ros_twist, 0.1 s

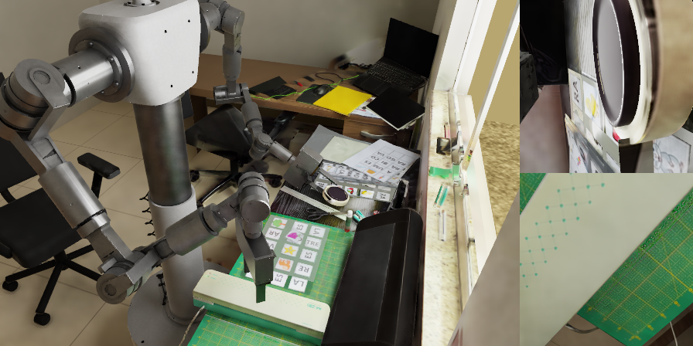R 414 -254 139, 1 0 -100, 65 -76 0, 94. L 474 352 47, 89 -4 -46, -46 2 -89, 66. Base. Camera 688 -889 957, -31 76 -56, 93 38 0

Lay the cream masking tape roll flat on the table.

right_twist: {linear: {x: 0.000, y: 0.000, z: 0.000}, angular: {x: 0.00, y: 0.00, z: 0.00}}
right_gripper: {position: 0.094}
left_twist: {linear: {x: 0.000, y: 0.000, z: 0.000}, angular: {x: 0.00, y: 0.00, z: 0.00}}
left_gripper: {position: 0.066}
cmd_vel: {linear: {x: 0.000, y: 0.000}, angular: {z: 0.00}}
